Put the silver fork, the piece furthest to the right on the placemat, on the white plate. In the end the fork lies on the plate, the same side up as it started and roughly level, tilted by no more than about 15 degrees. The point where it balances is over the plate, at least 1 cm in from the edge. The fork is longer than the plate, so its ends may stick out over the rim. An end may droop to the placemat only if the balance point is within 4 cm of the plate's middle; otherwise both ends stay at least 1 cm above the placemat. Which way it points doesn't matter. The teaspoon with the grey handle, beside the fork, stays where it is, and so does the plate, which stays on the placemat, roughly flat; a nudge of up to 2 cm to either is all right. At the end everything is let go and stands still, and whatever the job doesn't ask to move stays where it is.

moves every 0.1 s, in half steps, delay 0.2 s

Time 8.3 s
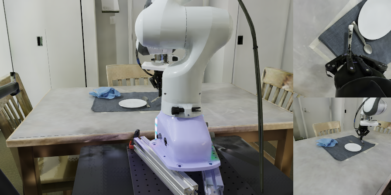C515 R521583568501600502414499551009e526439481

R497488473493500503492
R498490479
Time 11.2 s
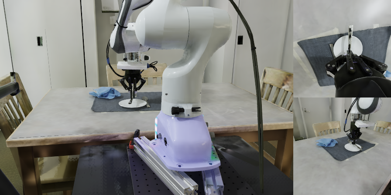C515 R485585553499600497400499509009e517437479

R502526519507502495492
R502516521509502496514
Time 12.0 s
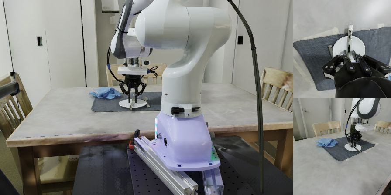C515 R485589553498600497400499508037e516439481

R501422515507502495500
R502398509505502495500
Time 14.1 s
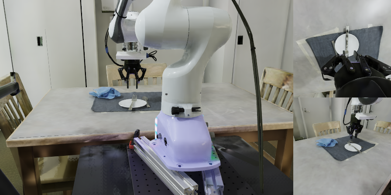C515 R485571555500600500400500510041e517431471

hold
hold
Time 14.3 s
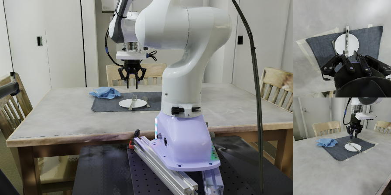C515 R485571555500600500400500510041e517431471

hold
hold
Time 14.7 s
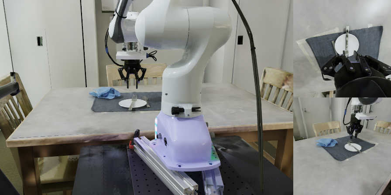C515 R485571555500600500400500510041e517431471

hold
hold
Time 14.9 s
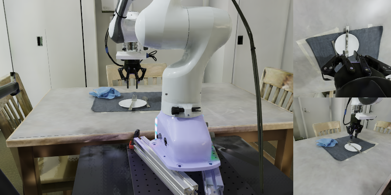C515 R485571555500600500400500510041e517431471

done
